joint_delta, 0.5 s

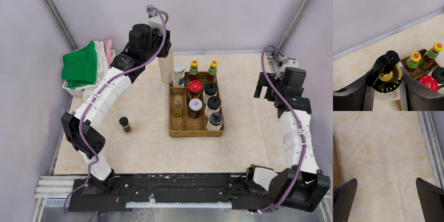R joints -13 64 61 -32 -1 -1, 328 -378 227, 79 -17 -59, -20 -98 0, 87. L joints -31 100 107 -20 -3 0, 469 44 367, 86 -45 -24, -46 -89 0, 33. Camera -175 13 952, 50 4 -87, 1 -100 -4

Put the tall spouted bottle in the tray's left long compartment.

R500500500500500500501 L439497397575511504467
